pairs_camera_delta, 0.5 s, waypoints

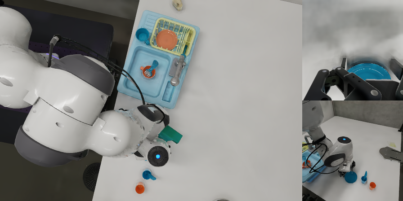R 22 201 1042, 0 6 100, 81 58 -4, 86. Camera 1053, 0 -6 -100

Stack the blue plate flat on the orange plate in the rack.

position x=-15 y=+17 z=-4 rotation rx=+0.1 ry=-0.2 rz=+0.0 grip=-1
